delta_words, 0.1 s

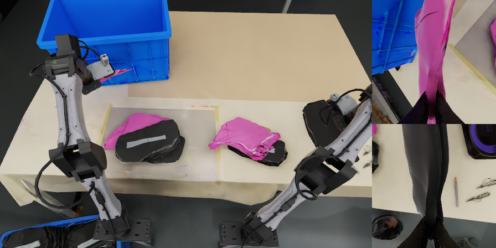R 551 676 394, 20 96 19, 94 -24 24, 9. L -348 614 562, -13 82 56, 50 54 -68, 9. Camera 914, 0 85 52, 100 0 0

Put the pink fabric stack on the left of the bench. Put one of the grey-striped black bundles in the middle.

R left 1 up 12 near 7 tipaway 1 cw 1 tipright 1 close 9 L left 1 down 1 away 2 tipaway 0 close 9
